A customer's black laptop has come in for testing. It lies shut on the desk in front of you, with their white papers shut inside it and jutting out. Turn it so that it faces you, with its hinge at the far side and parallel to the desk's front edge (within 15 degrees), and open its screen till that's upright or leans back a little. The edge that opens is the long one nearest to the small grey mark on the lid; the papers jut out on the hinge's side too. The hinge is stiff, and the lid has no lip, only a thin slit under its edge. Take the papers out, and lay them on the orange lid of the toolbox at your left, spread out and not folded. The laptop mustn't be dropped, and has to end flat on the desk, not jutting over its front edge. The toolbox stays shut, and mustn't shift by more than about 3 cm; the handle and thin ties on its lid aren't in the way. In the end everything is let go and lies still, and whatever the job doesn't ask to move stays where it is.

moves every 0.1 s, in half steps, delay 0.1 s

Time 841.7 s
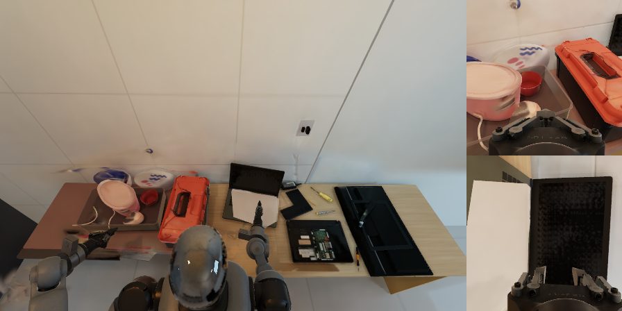C548 R548783403515536592506407535041e565778251 L372753359529558576593501464000e380732220

R536588403478500502500e495442394
R537592413476500504500
R533586421478500504500
R527576445484500501500
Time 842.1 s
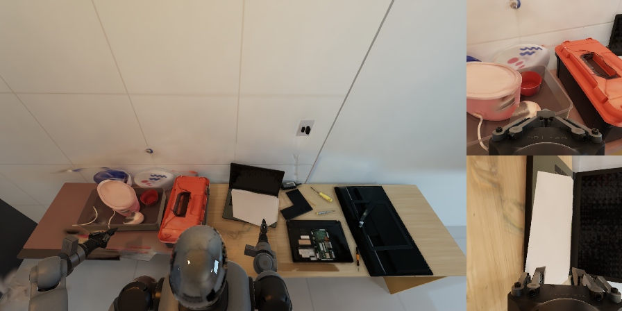C548 R555800385514549586508413549041e566768234 L372753359529558576593501464000e380732220

R517574464490500501500
R509542483
R503520490
hold
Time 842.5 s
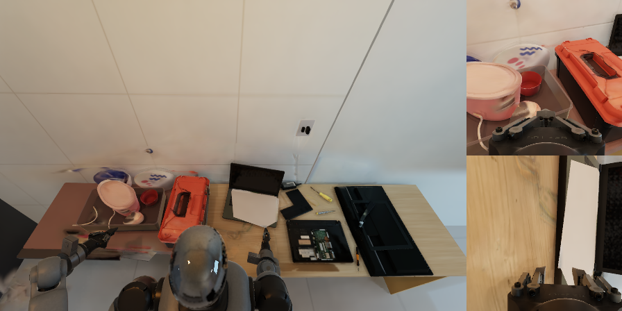C548 R557809381514553584508415552041e566765230 L372753359529558576593501464000e380732220

hold
R499506510
R500510522
R501514536500502500500
R502518542
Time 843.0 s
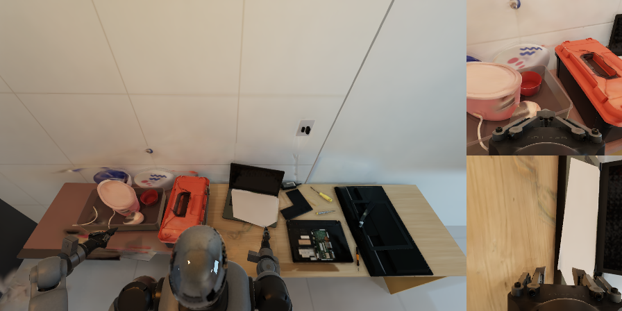C548 R558811384514553584509415552041e566767232 L372753359529558576593501464000e380732220

R501514538500502500500
R503508530
R500504520
R501502514
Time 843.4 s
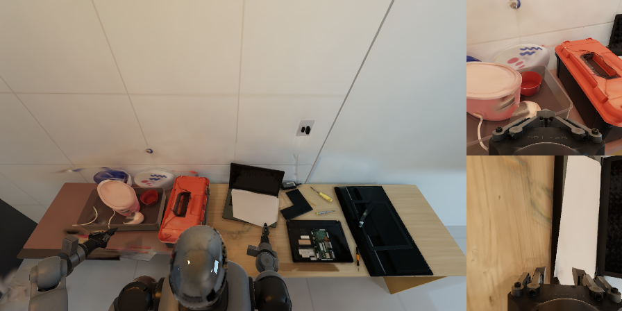C548 R558813390515553583509415552041e566772239 L372753359529558576593501464000e380732220

R499502506
hold
hold
hold
